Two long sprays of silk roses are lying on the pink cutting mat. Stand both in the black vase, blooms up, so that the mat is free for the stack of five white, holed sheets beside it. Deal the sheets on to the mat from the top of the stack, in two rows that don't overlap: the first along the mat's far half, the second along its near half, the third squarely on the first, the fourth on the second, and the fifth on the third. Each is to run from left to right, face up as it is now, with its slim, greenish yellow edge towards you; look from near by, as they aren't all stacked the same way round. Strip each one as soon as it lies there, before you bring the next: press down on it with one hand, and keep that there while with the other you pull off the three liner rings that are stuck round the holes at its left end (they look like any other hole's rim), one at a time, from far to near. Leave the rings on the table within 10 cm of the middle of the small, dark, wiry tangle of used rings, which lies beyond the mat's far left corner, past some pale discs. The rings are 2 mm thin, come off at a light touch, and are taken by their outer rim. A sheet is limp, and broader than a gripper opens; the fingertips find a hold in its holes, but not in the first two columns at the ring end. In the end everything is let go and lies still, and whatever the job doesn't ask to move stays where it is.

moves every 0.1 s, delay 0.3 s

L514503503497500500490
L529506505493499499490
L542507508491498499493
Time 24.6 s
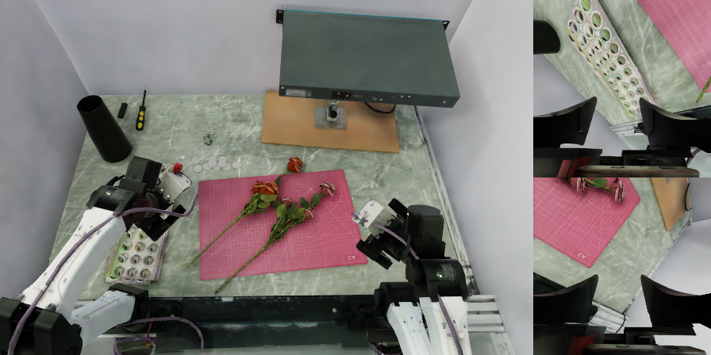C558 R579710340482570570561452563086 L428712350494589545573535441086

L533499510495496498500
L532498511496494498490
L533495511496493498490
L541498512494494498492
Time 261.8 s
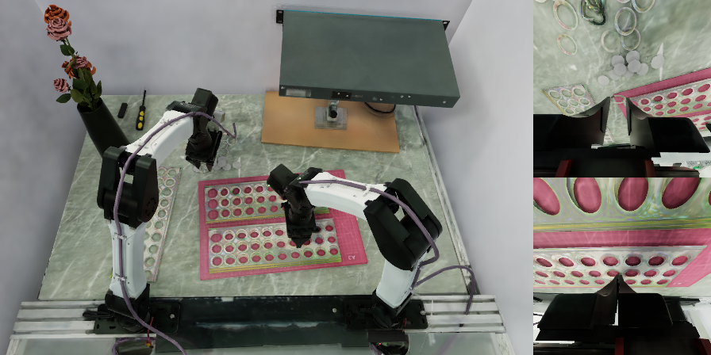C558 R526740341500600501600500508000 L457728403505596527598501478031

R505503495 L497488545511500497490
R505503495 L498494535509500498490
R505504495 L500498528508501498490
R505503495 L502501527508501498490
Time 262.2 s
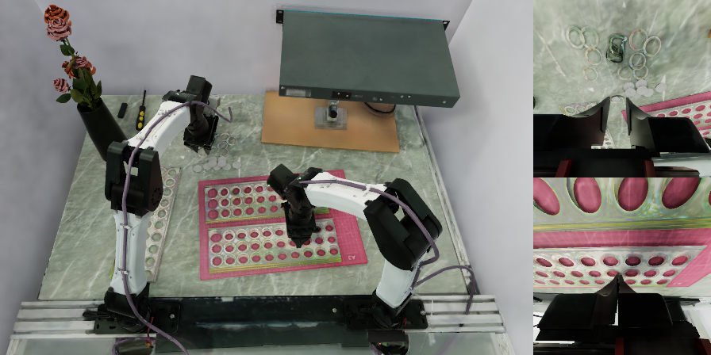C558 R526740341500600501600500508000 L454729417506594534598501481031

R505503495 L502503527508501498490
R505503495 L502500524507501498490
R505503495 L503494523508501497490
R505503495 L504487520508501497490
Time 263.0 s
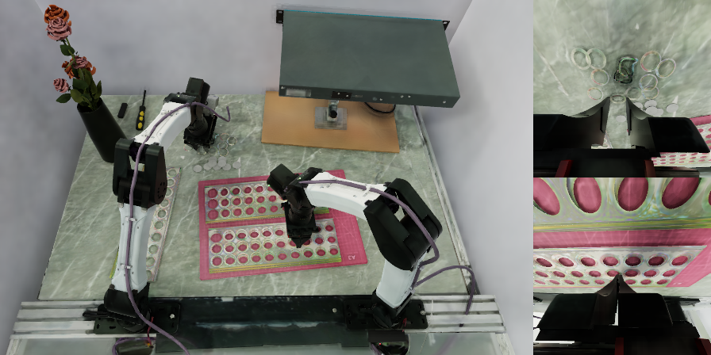C558 R526740341500600501600500508000 L452737423505594535598502481031

R505504495 L504485512506500498500
R505503495 L504486512506500498500
R505503495 L503488510505500498500
R505503495 L502492506503500499500
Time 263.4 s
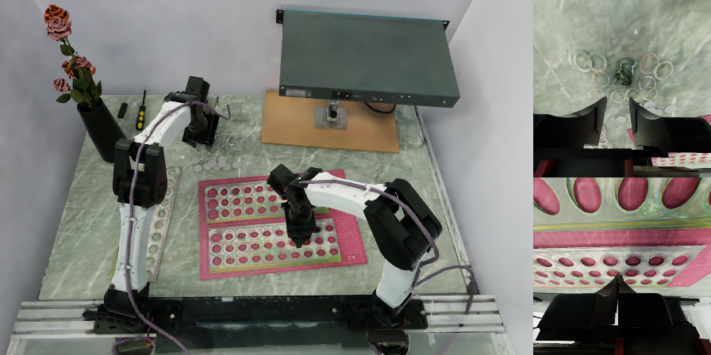C558 R526740341500600501600500508000 L453736424506593537598502480044

R505503495 L501485496
R505504495 L501476489499500500500
R505503495 L503475474497501501500
R505504495 L505473460495502501500
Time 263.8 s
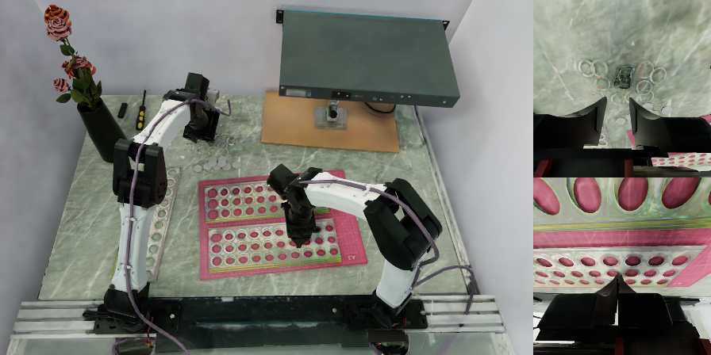C558 R526740341500600501600500508000 L454734427507591540598501480044

R505503495 L506474459495502501500
R505503495 L507481453493502502500
R505503495 L511490449492502502500
R505503495 L512501440489502503500
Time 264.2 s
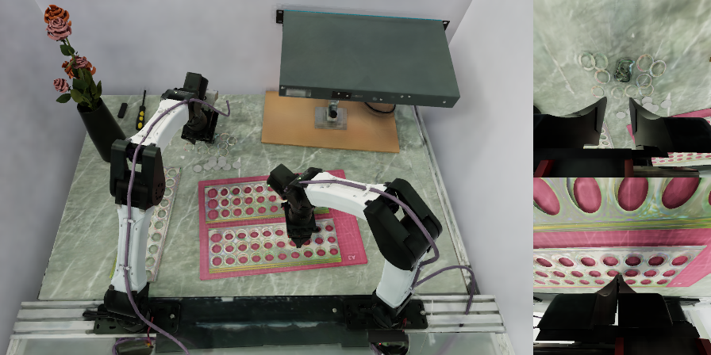C558 R526740341500600501600500508000 L453731422507592538598501480044

R505504495 L509501450491501503500
R505503495 L507497454492501503500
R505503495 L505495453493500503500
R505503495 L505496444491500503500
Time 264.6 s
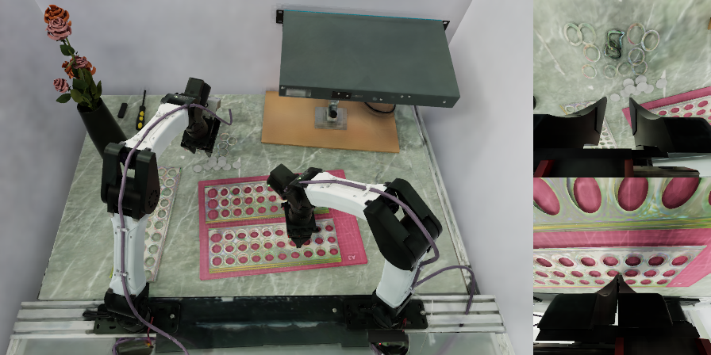C558 R526740341500600501600500508000 L456728410507594532597501476044

R505504495 L505496453492500503500
R505504495 L506495453492500503500
R505503495 L504498450492500504500
R505503495 L503501440489500505500
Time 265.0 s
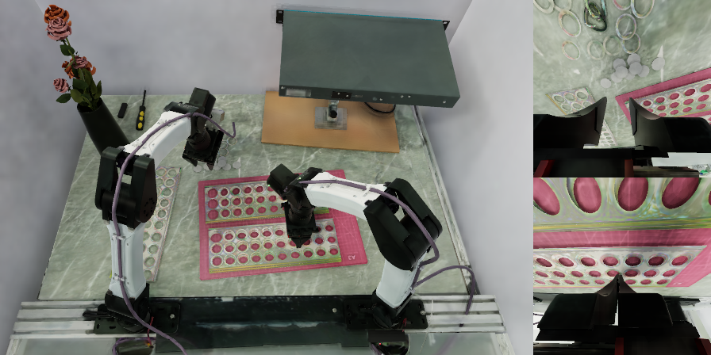C558 R526740341500600501600500508000 L458728399507596526597500474044

R505503495 L502499450491500504500
R505503495 L503498451492500504500
R505503495 L502499449491499504500
R505504495 L501502440489500505500
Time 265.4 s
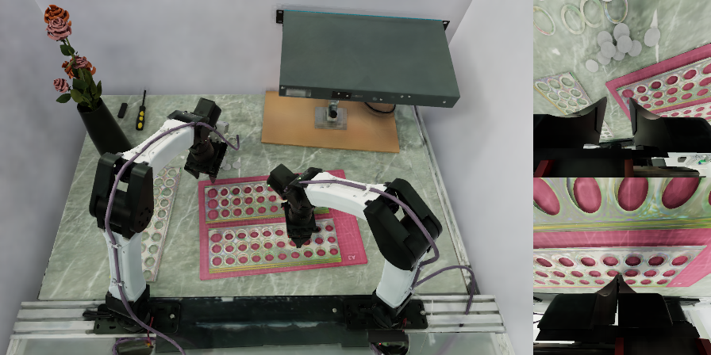C558 R526740341500600501600500508000 L461728388506598520596500472044

R505503495 L501500450491500505500
R505503495 L501500449491500505500
R505503495 L500500447491499505500
R505503495 L500502439489499505500
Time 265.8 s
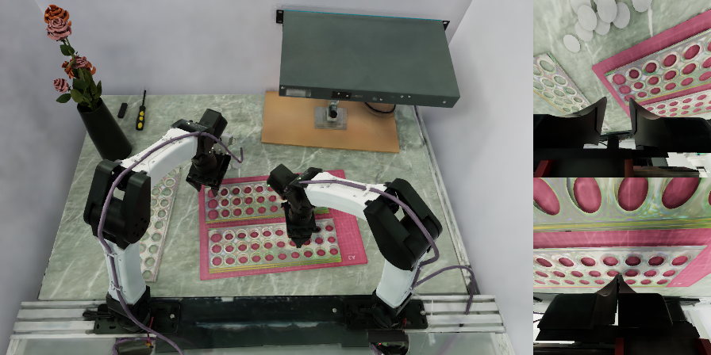C558 R526740341500600501600500508000 L463728375505599514595499469044

R505503496 L498500448490499505500
R505503495 L498501449491499505500
R505503495 L498502447491499505500
R505503496 L497504444490499505500
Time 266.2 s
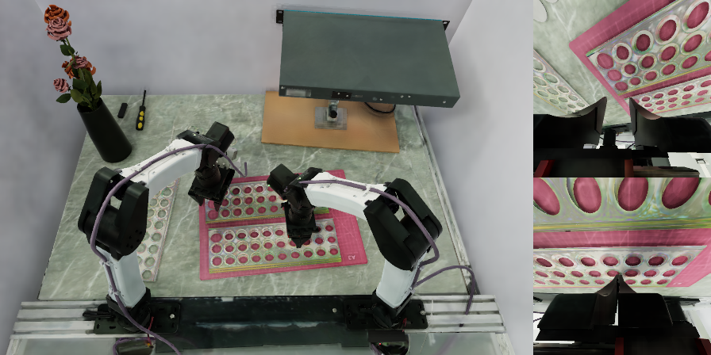C558 R526740341500600501600500508000 L466728364503600508595499467044

R505503495 L499504443491500505500
R505503495 L499505445493499504500
R505503495 L497508446494498504500
R505503495 L498509450495497504500
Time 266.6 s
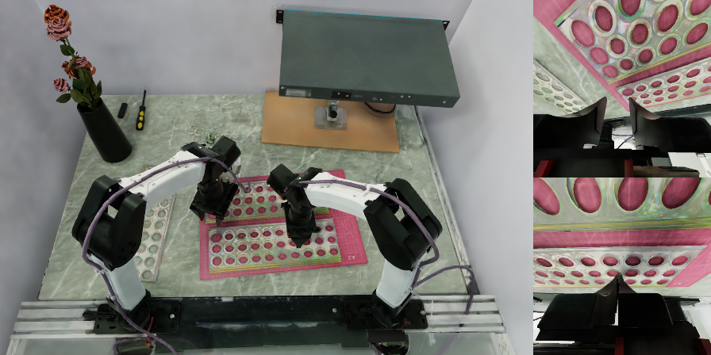C558 R526740341500600501600500508000 L467729355502600504594500466044

R505504495 L498507465496497503500
R505504495 L497509474497496503500
R505503495 L495511478498497503500
R505503496 L493514480498497503500
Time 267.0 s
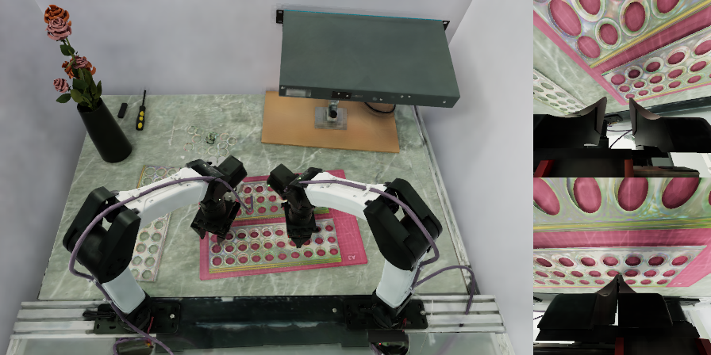C558 R526740341500600501600500508000 L469730342500600501594500465044

R505503495 L493515482498498503500
R505503495 L494513488498498503500
R505503495 L495513491498499503500
R505503495 L495512492497499503500
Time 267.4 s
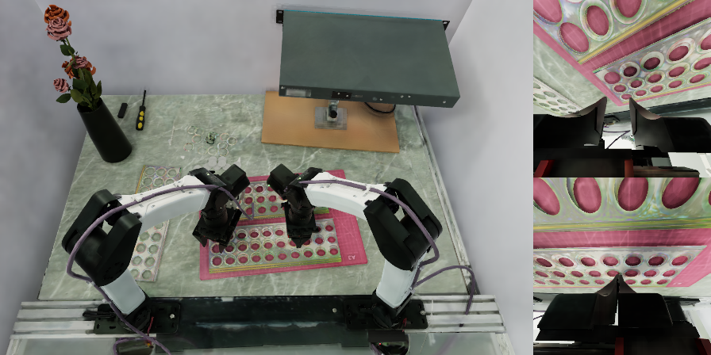C558 R526740341500600501600500508000 L470733339500600500594500466044

R505503495 L493514492496499504500
R505503495 L492514490496499505500
R505503495 L492514491495499505500
R505504495 L493513491496500505500
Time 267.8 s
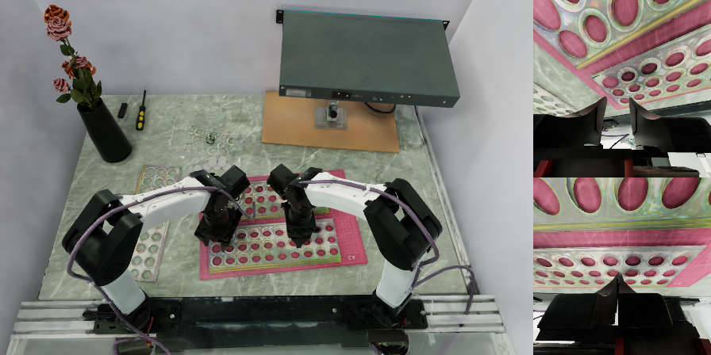C558 R526740341500600501600500508000 L471735340503600503594498467044

R505504495 L492512492495499505500
R505503495 L492511491496500505500
R505503495 L492508491496500505500
R505504495 L492506491496500504500
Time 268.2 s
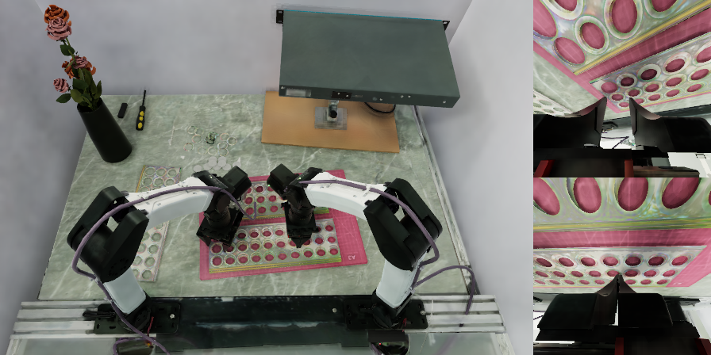C558 R526740341500600501600500508000 L472737341502600502594499467044

R505503495 L492506490496500504500
R505503495 L492505490496500504500
R505503495 L492505490496500504500
R505503495 L492505490496500504500
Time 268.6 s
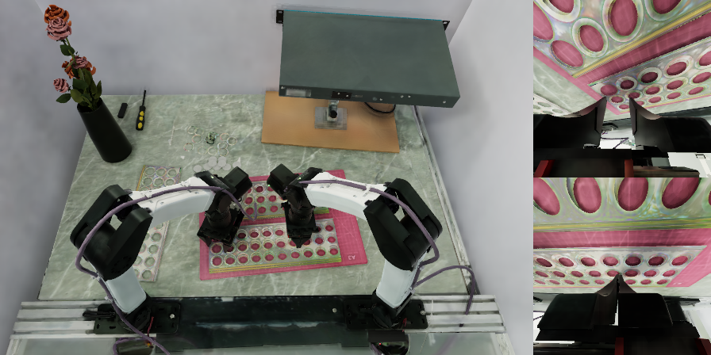C558 R526740341500600501600500508000 L472738341502600502594499467044

R505504495 L492505491497500504500
R505503495 L492505491497500504500
R505503495 L493505492497499504500
R505503495 L493505493497499503476
R505503495 L493504493497499503476
R505504495 L494505493497499503481
R505503495 L495505494498500502490
R505503495 L495505494498500502490
R505504495 L495505494498499502490
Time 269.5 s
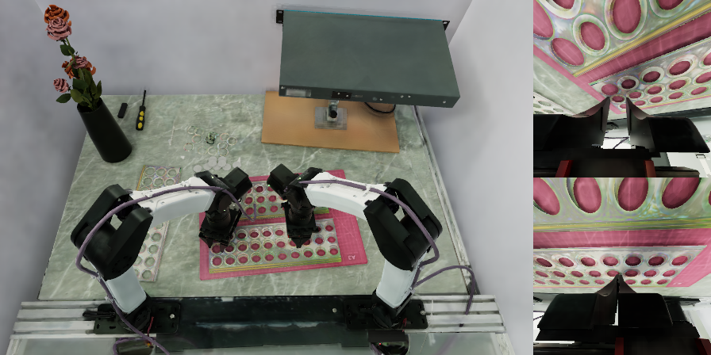C558 R526740341500600501600500508000 L471738341501600501594500467030

R505503495 L496497495498499502490
R505503495 L497490495
R505503496 L497482496498499502490
R505504495 L498475497
R506504496 L498470503
R506503496 L498468507
R506504496 L494471521503499500490
R506503496 L491475535506498499490
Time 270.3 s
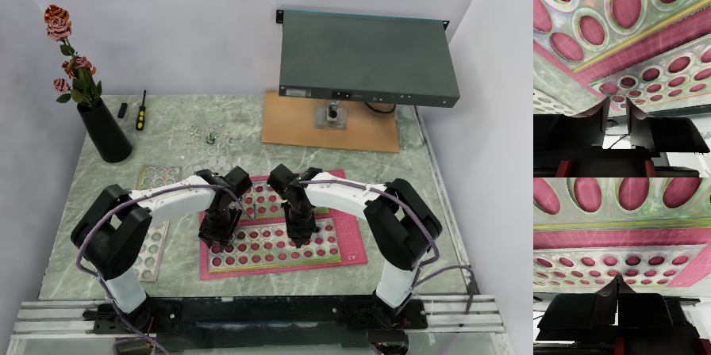C558 R526740341500600501600500508000 L471736340500600499595500467030

R506503496 L492481534507498498490
R506503496 L491486540508499498490
R506503496 L491489542509500498490
R506503496 L491489549510500498490
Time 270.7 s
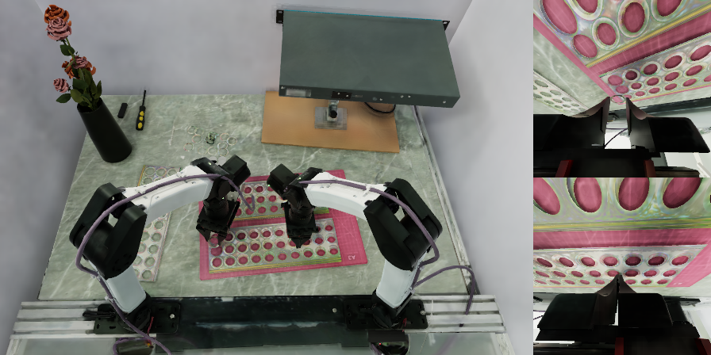C558 R526740341500600501600500508000 L470730344499600498595500470030

R506503496 L489488556512499498490
R506503496 L489488558513500498490
R506503496 L491488558513500497490
R506503496 L491488559514500497490
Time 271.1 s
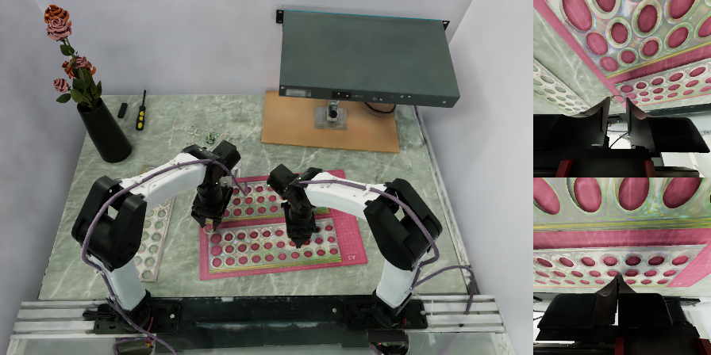C558 R526740341500600501600500508000 L465729355500600501597501474030

R506503496 L491487560514500497490
R506504496 L491486560514500497490
R506504496 L490486561515500497490
R506504496 L489486562515499498490
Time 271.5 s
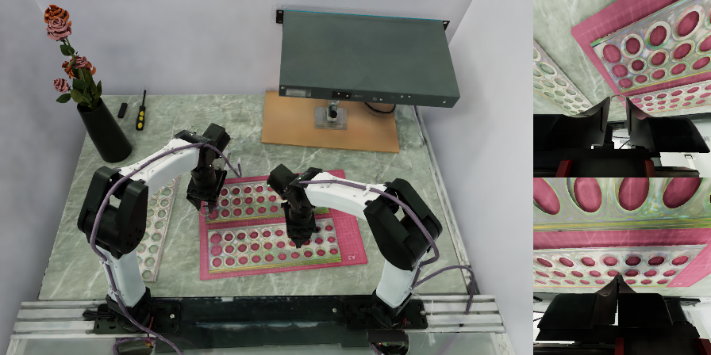C558 R526740341500600501600500508000 L462729367501600506597501476030

R506503496 L490485560515499498490
R506504496 L490485562515499498490
R506503496 L489484562515499498490
R506503496 L488484561515499498490
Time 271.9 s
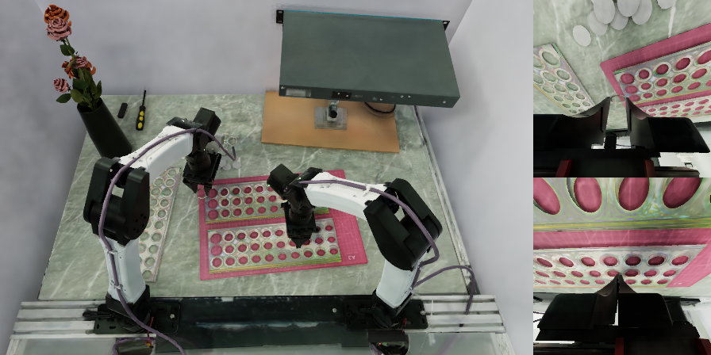C558 R526740341500600501600500508000 L458729381503599513598500479030

R506503496 L488483561515499498490
R506503496 L488483561515499498490
R506503496 L489482560514499498490
R506504496 L488485560514499498490
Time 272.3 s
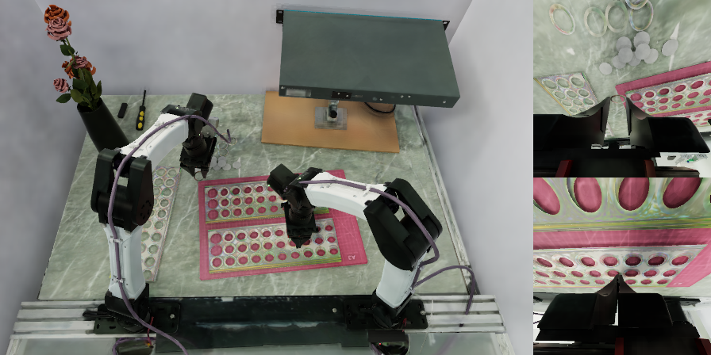C558 R526740341500600501600500508000 L454729395503598520598500481030

R506504496 L487487558513499498490
R506503496 L490488542511499498490
R506503496 L493492534509500499490
R506503496 L496496527508501499490
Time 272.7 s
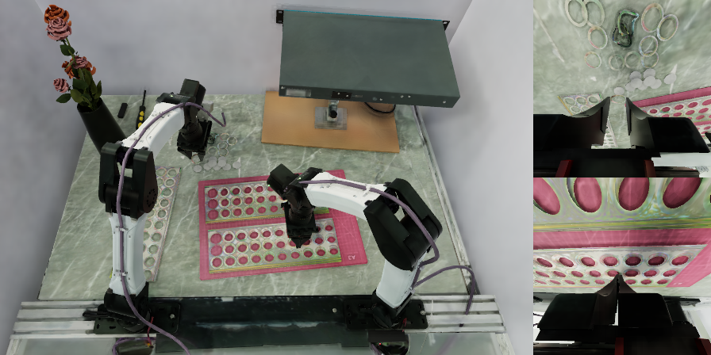C558 R526740341500600501600500508000 L450729410504596528599501484030

R506503496 L498498529509501498490
R506503496 L497501529508501498490
R506503496 L497497527509501498490
R506504496 L498492527510501498490
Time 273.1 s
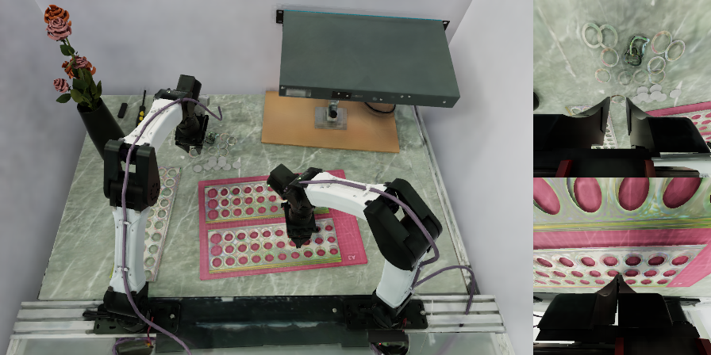C558 R526740341500600501600500508000 L448732417503596529599501485030

R506503496 L500486524510501498490
R506503496 L502483523510501498490
R506503496 L502483521509501498515
R506503496 L501482520509501498515
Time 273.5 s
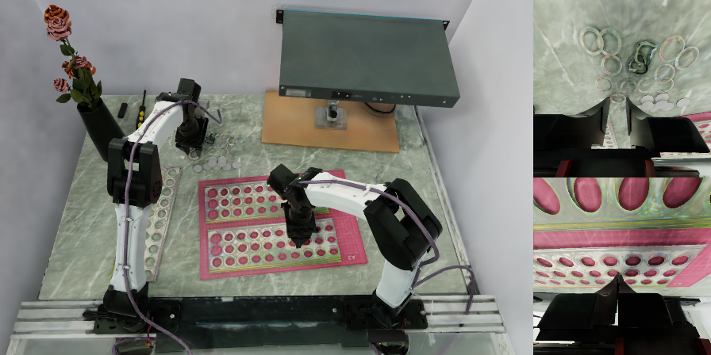C558 R526740341500600501600500508000 L446738418503596528599501486030

R506503496 L501482519509501498513
R506503496 L501482519509501498500
R506504496 L501483517508501498500
R506504496 L500487513506500499500
